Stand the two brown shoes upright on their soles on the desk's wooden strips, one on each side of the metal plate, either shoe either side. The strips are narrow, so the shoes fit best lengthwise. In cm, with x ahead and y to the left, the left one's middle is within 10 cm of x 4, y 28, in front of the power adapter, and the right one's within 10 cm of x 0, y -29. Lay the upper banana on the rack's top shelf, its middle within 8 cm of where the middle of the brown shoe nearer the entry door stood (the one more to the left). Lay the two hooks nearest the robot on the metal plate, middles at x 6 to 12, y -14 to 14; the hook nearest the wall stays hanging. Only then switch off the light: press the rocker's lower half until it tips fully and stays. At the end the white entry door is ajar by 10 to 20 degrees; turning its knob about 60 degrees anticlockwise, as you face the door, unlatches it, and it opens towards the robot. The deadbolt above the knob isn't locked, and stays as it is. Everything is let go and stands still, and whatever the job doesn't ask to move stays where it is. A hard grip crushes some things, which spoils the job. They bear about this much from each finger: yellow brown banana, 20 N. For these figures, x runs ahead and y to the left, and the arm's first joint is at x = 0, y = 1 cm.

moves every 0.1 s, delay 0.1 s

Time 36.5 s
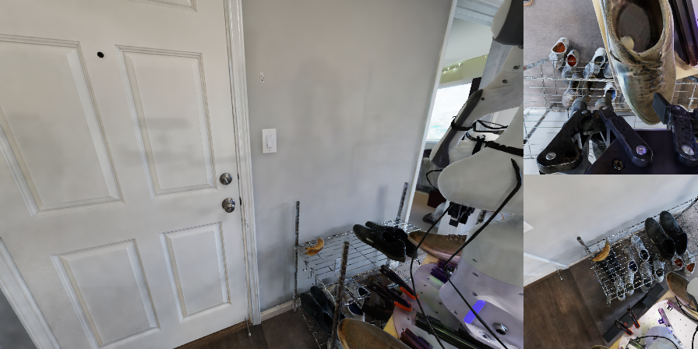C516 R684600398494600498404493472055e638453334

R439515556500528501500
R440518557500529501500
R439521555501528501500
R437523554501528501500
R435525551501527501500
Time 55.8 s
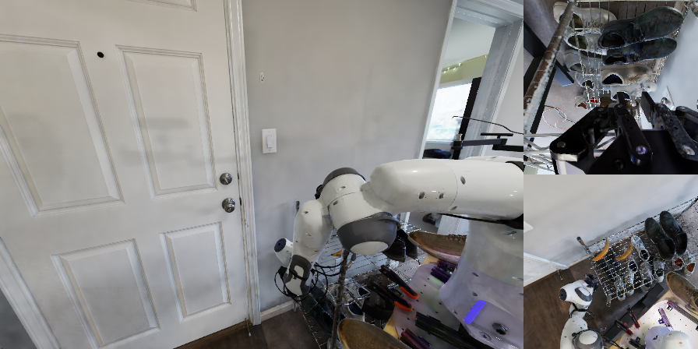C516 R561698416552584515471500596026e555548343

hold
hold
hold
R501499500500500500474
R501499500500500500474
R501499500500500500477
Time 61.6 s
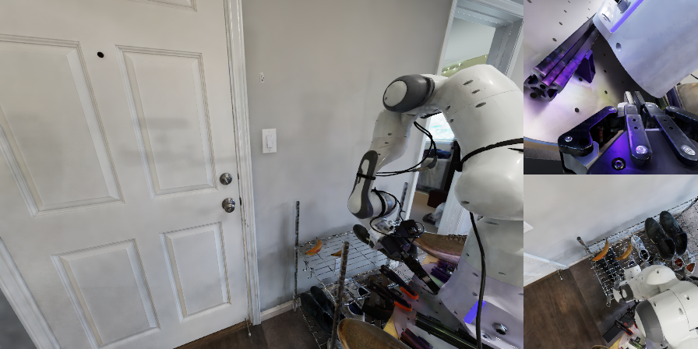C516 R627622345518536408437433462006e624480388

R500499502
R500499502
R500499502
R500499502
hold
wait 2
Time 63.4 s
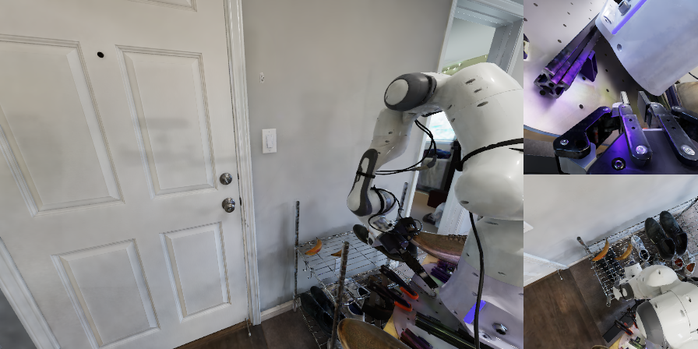C516 R627620350518537409436433461017e625479387

R474491561507524489500
R462496561511534485500
R456502555515539481500
R455504550518540479500
R454508547522538477500
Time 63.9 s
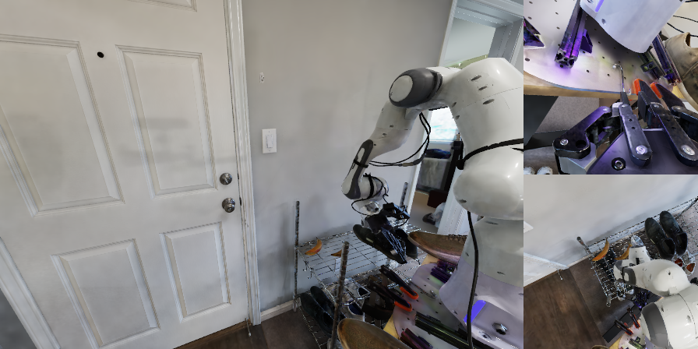C516 R617619372494550413415452478017e627475384

R454510544524536475500
R454511540527533474500
R453511536528531472500
R452512533529530472500
R452512531530530472500
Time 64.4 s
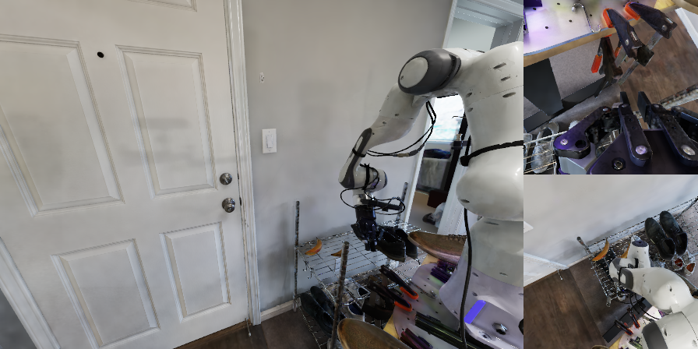C516 R601623391485579441401484504017e623468374

R453514529530529473508
R455515528530529473508
R458517525529527475507
R462518523527525476500
R468521522525524479500
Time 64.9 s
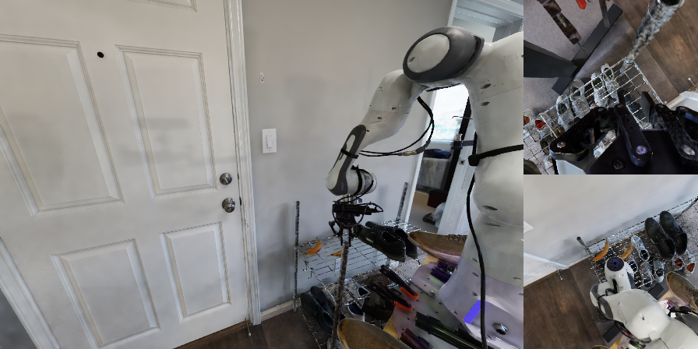C516 R584627404502598478407509535026e610465365

R471524522523523481500
R473530523522523482500
R472534527522523482500
R468541532524527480500
R465547536526529478500
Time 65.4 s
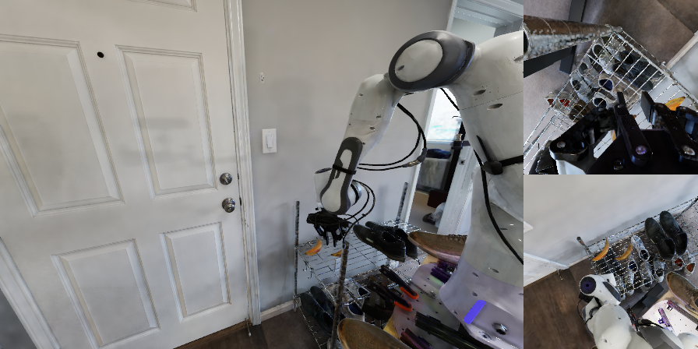C516 R572632410520598502424515564026e590473357

R463557539527533478500
R462564541527535477500
R466573540524533481500
R470580537521531484500
R482576528514522489500
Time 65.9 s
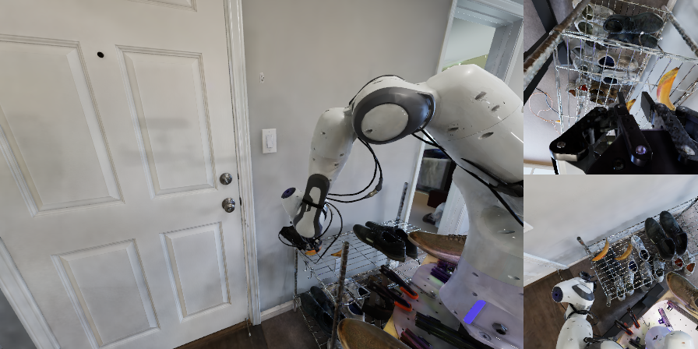C516 R558648420545588515460505591026e565496348

R492569520508513493500
R499550511504507496500
R502532505501505497500
R502520500500504498500
R502513498499504499500
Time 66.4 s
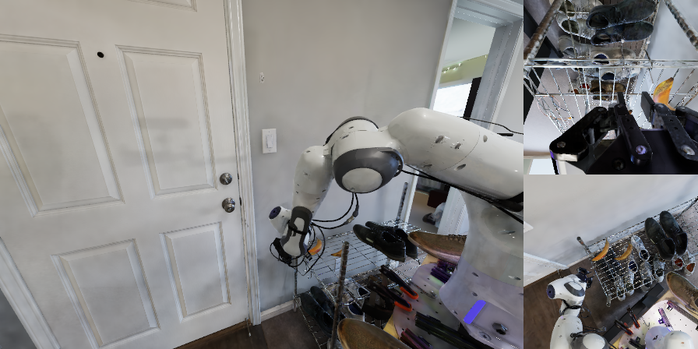C516 R555663426552584519468499595026e557515348

R503512496498503500500
R504512495498503499500
R504512495498502499500
R503511496
R500508496
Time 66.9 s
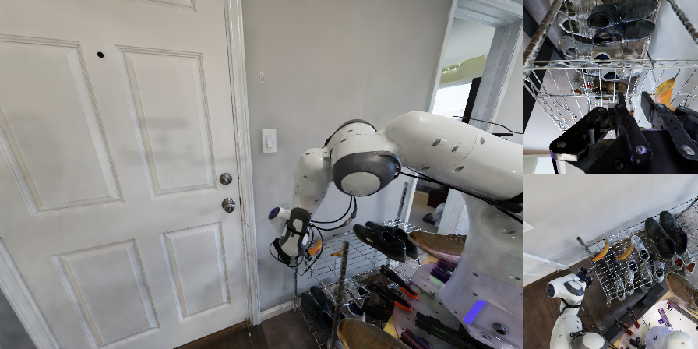C516 R556665426553583517471500596026e557517349

R499505497
R499501499
R499498500
R500497500
R500497499
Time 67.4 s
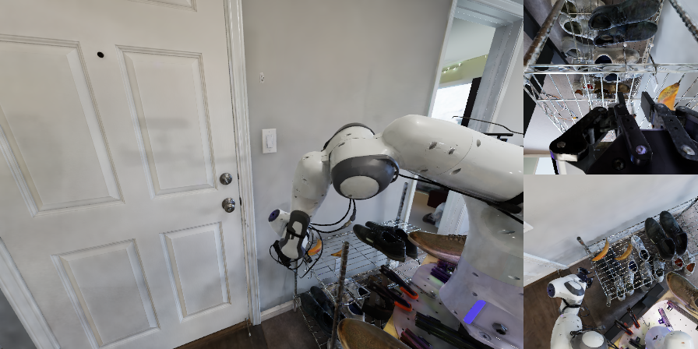C516 R556666426553583516471500596026e556519349

R500498499
R500498498
R500498498
R500498498
R500498498
R500498499
R501498499
R501498499
R501499499
R502499499
R502499499
R502500499
hold
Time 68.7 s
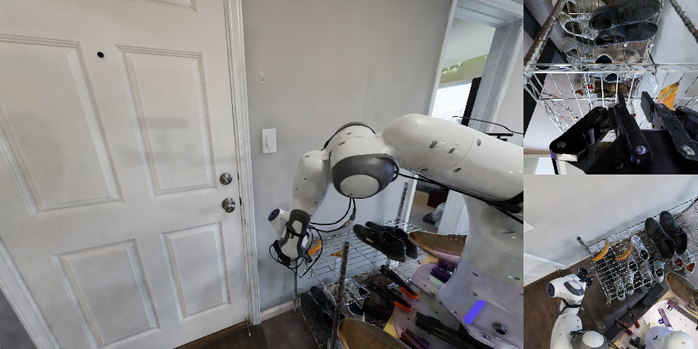C516 R556666425553583516471501596026e557519349

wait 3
R499511501
R498523501
R498541502
R497556505
R498568509
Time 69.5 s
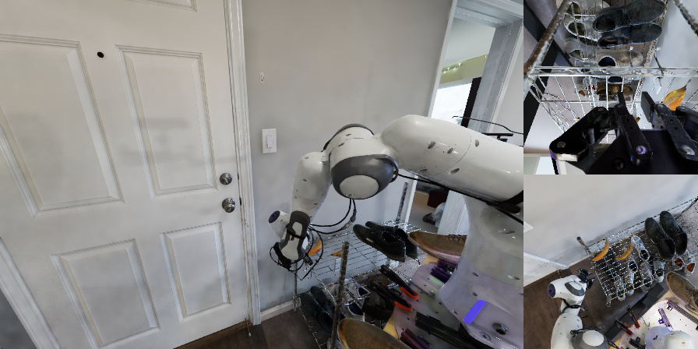C516 R556672423553584513471503595026e556524351

R499575512503500501500
R500570513504500501500
R500563513504501501500
R500553513504501502500
R500546512504501502500
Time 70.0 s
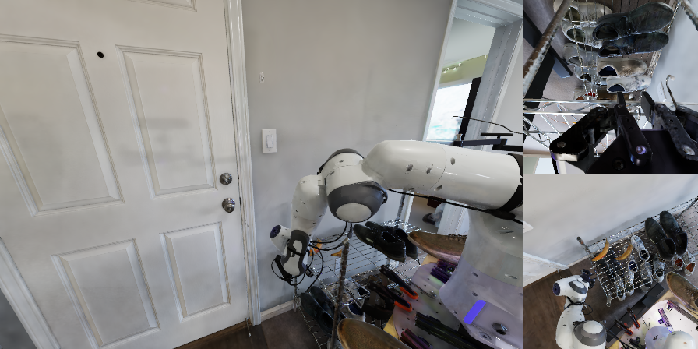C516 R558690424554583514470504595026e557537354

R499535510504501502500
R498526509503500502500
R497519507503500502500e505518506
R496515506503501502500
R497513506503501501500
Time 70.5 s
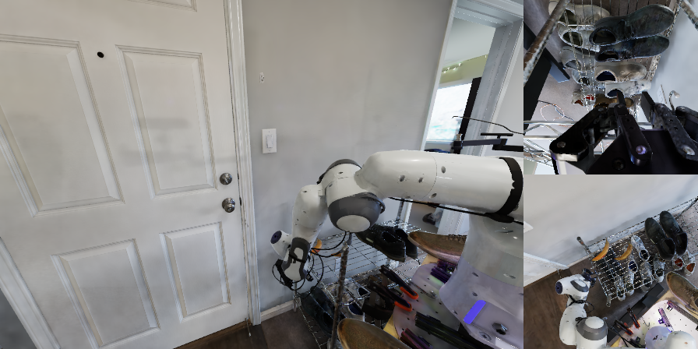C516 R558695425553584514471503596026e558544356

R499512506503500501500
R500511505
R501509504
R501505502
R500501502
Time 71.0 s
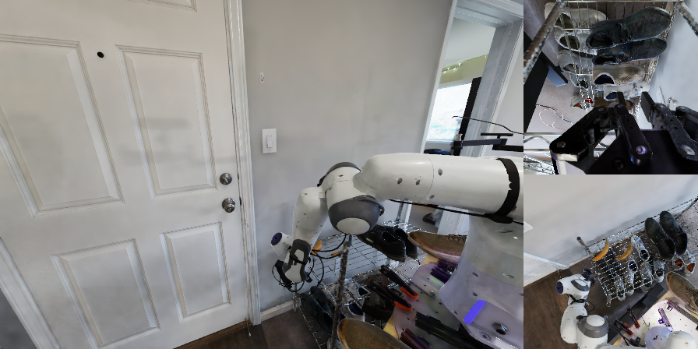C516 R558699426552584515471500596026e559547357

hold
R499497500
R500497500
R501497499
R501497499
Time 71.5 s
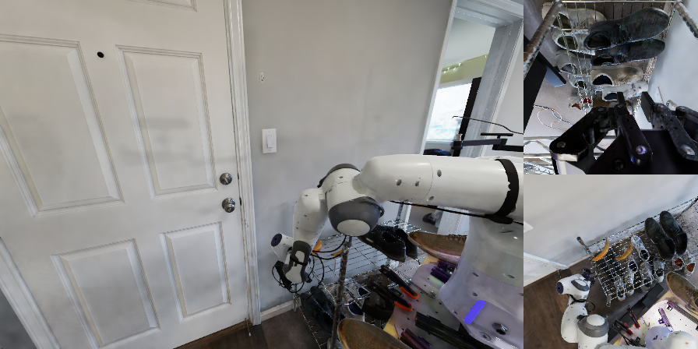C516 R557699426552584516471500596026e559548357

R501497499
R501497499
R501497499
R501497499
R501497499
R502498499
R502498499
R502498499
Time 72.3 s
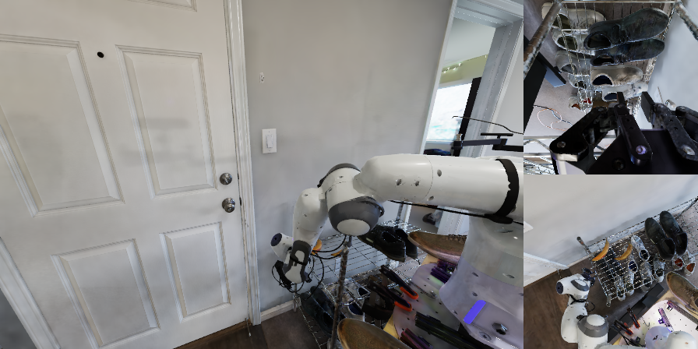C516 R557699426552584516471500596026e559547357

R502499499
hold
hold
hold
hold
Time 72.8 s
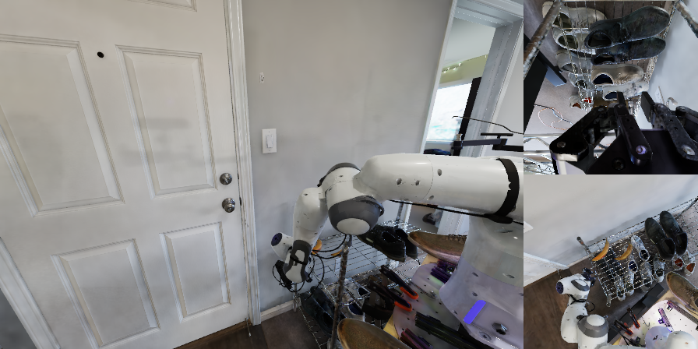C516 R558698426552584516471500596026e559547357

hold
R499500499500500500474
R499500499500500500474
R499500499500500500476
R499500499500500500486
R500500499500500500494
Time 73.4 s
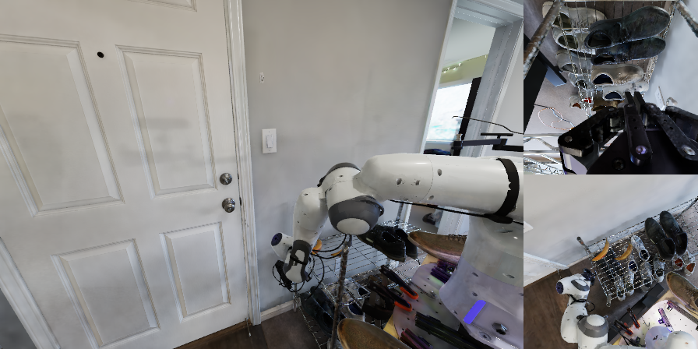C516 R558698426552584516471500596006e559546357

R500500499500500500494
R500500499500500500494
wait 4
R498490499
R496480499
R490470497
R487463497
R487456496498495500494
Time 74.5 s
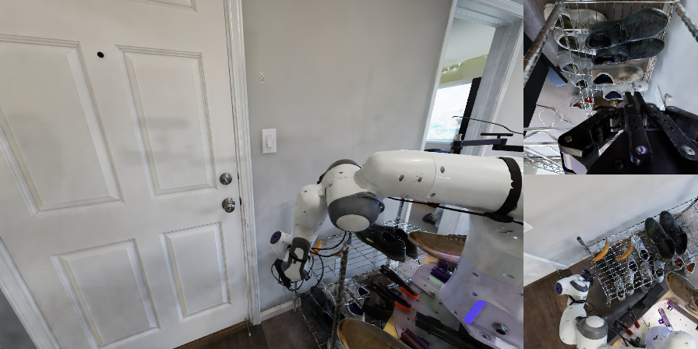C516 R555693425551585516471500596006e558541356

R490451496495490500494
R502448498490480503494
R512447501485472507494
R523449500480467513494
R529451497475466517494
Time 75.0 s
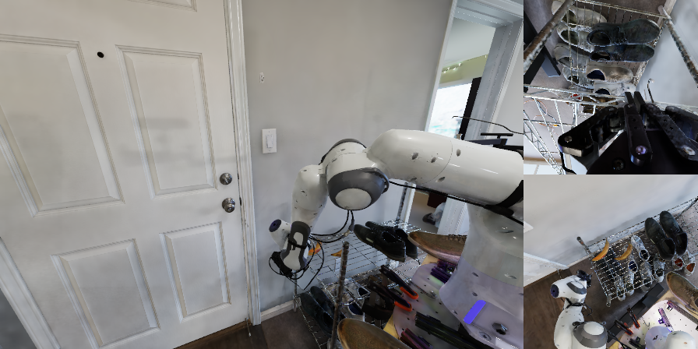C516 R553678425543589517448509585006e561523359

R531453494473468520494
R530452494473470522494
R527454494475474522494
R526457494477476521494
R526461492478478521494
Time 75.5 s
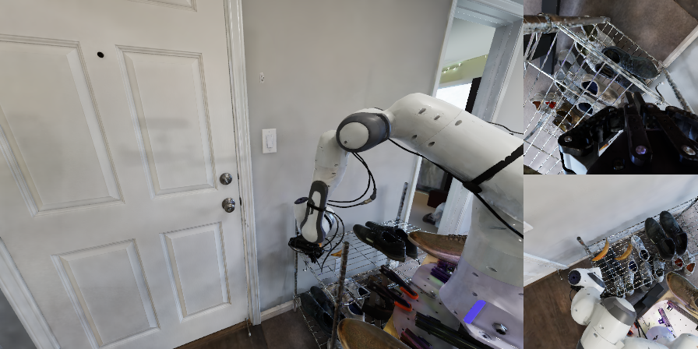C516 R563664422517598496418517554006e582500379

R527466489479480520494
R531468484477480520494
R535469481476480520494
R540466475473478522494
R545464471471478524494
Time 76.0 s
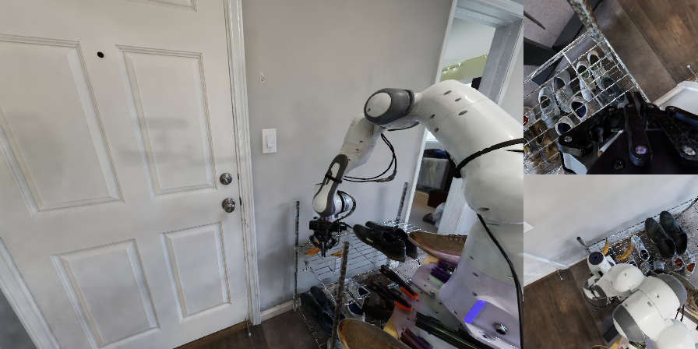C516 R573651415497595469403505524006e615489392

R548463464469477526494
R549462459468477527494
R548462454469477527494
R547462453469477526494
R546464453471476525494
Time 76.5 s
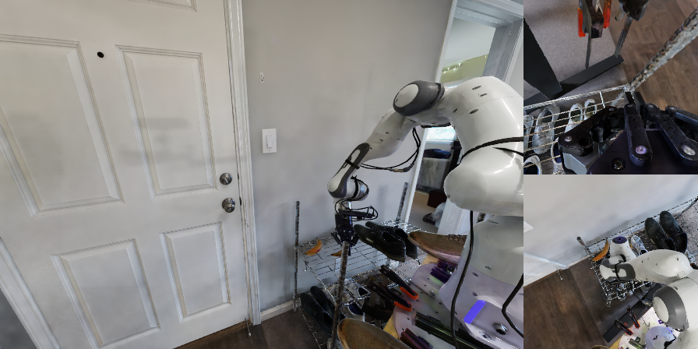C516 R596635395490569428404475490006e640487394

R547466453473475524494
R549469453476473522494e513507503
R551472453478472520494e508504501
R553474450482472517494
R555476448484472515494
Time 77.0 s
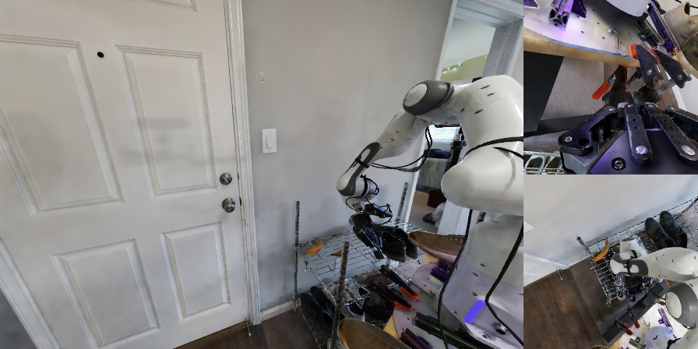C516 R613623376504545411420448470006e646486393

R556480445488474513494
R555483445491475511494
R545492453495483507494
R534501462498489504494
R521510475501496503494e496495497
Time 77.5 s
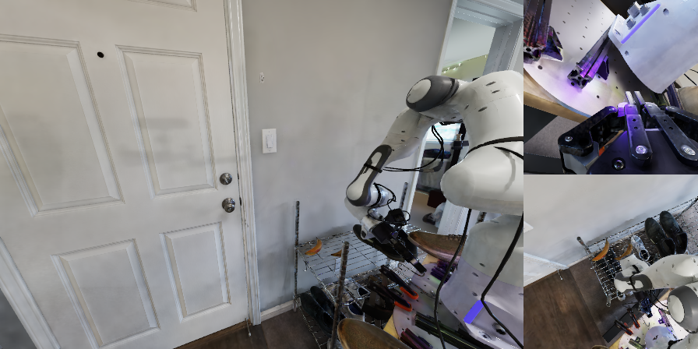C516 R631618355528534410440433456006e647484391

R514516483502500502494e498500501
R509515494503502502494
R505512502503502501494
R502510507503502501494
R501508509503501500494
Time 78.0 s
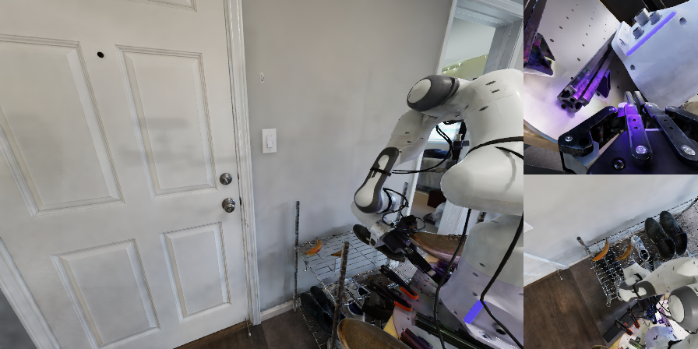C516 R634620348529534410442432456006e647483391

R501508509503501500494
R501508509503501500494
R501506508
R501504507
R501502505
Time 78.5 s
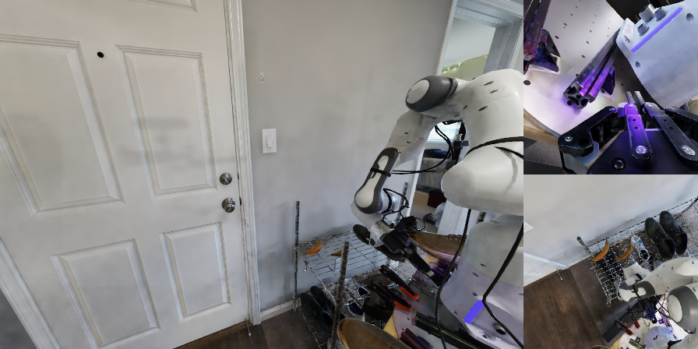C516 R635622350528536411442433454006e646483391

R500500503
hold
hold
hold
hold
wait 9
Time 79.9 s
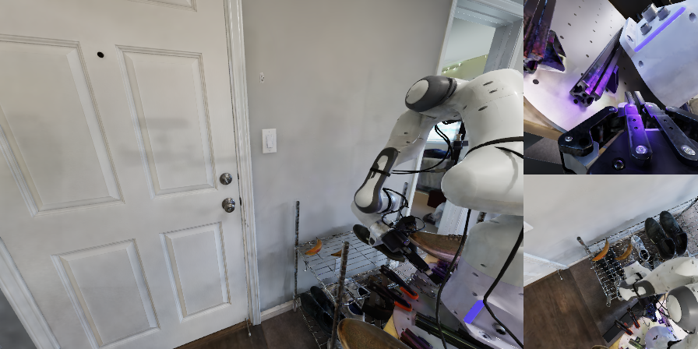C516 R635622351528536411441433454006e646483391

hold
hold
R500498500500500500514
R500497500500500500512
R500497500500500500512
R500497500
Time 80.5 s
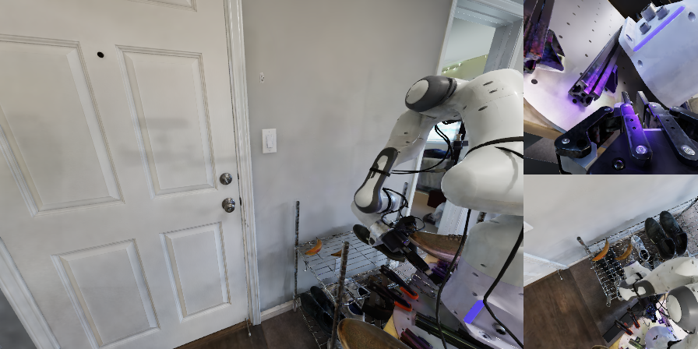C516 R635622351528536411441433454018e646483391

R498493511
R496489522
R488478539503502501500
R480470551507504502500
R468458555513507505500
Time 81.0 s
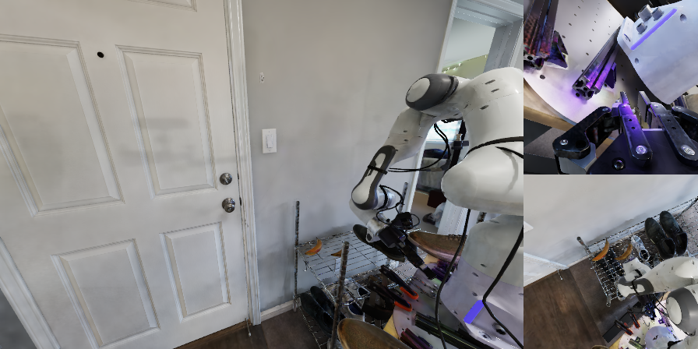C516 R630617360524540411441434454018e644478385

R460449554519510506500
R456442548523512507500
R457439544525513507500
R458439538527513506500
R459440535528513505500
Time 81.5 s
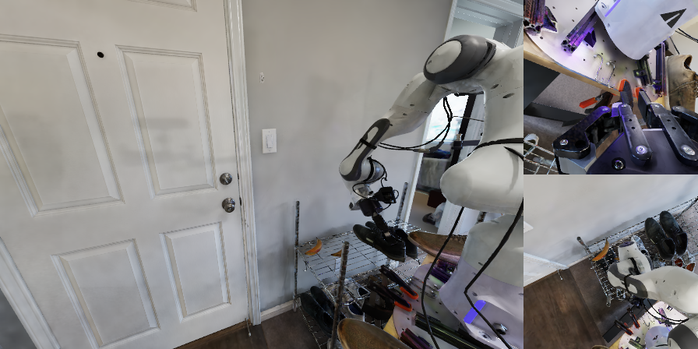C516 R610600378505561421440439449018e636464367

R459443533529514504482
R460445534529514503482
R460446534530514503485
R459446535529514502494
R457446535529514502500e472503411
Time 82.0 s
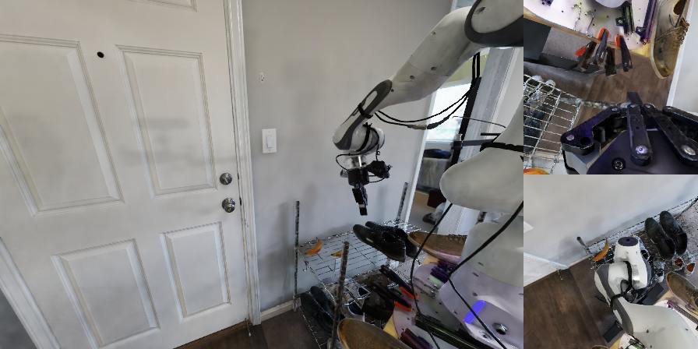C516 R590578392486583445434451443000e622454335

R457447536529515501500e480508420
R455447538528516501500
R454446540527518502500
R453446542527518502500
R452445543526519502500
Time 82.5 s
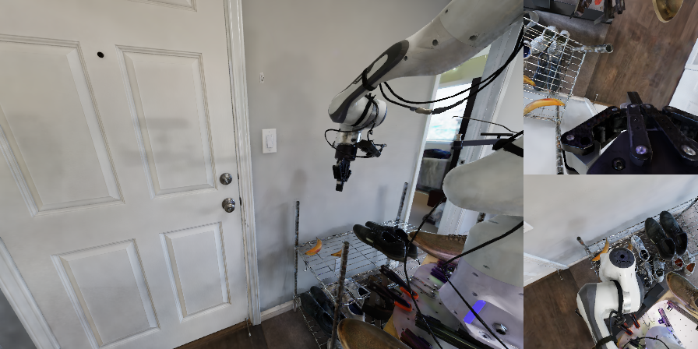C516 R568556406474595483427469439000e614457308

R451445544525519502500
R449446544525519501500
R448447545524519501500
R448448545524518502500e486507492
R447448547523518502500e483506499
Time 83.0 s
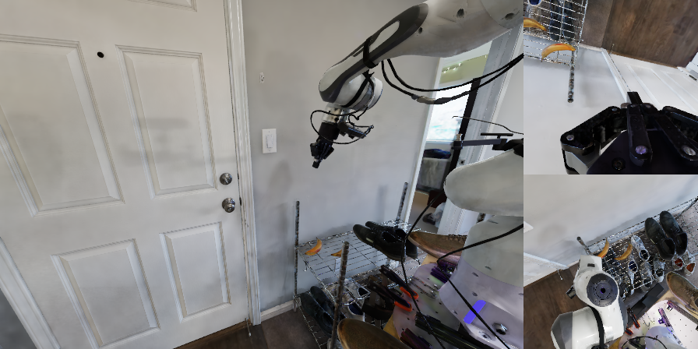C516 R549537418470594516418484445000e611461298

R448448549522518502500
R449449552522518502500
R450449556522518501500
R451454560522517500500
R452458562521517500500
